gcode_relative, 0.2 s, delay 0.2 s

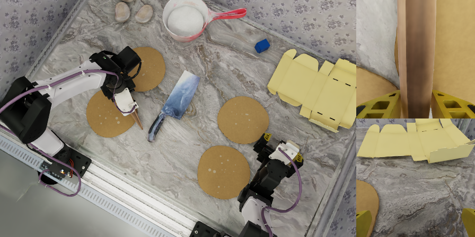R 375 -332 68, 89 -14 -44, -13 -99 5, 93. L 286 229 34, 2 -1 -100, -85 53 -2, 27. Camera 104 -94 1062, 18 10 -98, 48 -88 0

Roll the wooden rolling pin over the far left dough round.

T2 G91 G1 X11.4 Y9.0 Z-5.2 A0.2 B0.5 C0.5 S20.4
